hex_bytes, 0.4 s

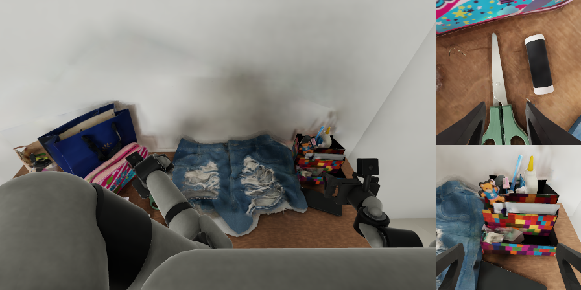R 367 527 391, -1 34 94, 100 0 1, 89. L -244 647 431, -34 88 32, 70 0 71, 38. Base. Camera 687, 0 71 70, 100 0 0

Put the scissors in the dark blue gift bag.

8008008008008008000248007EA8188097F77F3928800800800
